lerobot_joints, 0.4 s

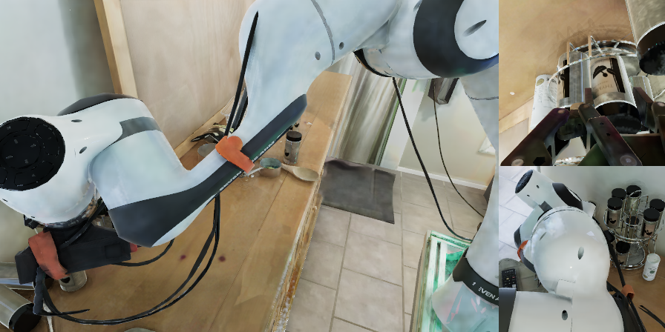R joints 15 41 27 -84 -66 115 110, 689 323 95, 49 -42 -76, 65 76 0, 43. Camera 223 605 520, 38 -76 -53, -88 -47 6
{"j1.pos": 15.2, "j2.pos": 40.7, "j3.pos": 27.1, "j4.pos": -84.2, "j5.pos": -66.2, "j6.pos": 114.6, "j7.pos": 109.8, "grip.pos": 49}

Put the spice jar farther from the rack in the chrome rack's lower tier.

{"j1.pos": 15.4, "j2.pos": 44.3, "j3.pos": 27.1, "j4.pos": -80.2, "j5.pos": -64.7, "j6.pos": 113.4, "j7.pos": 108.0, "grip.pos": 3}
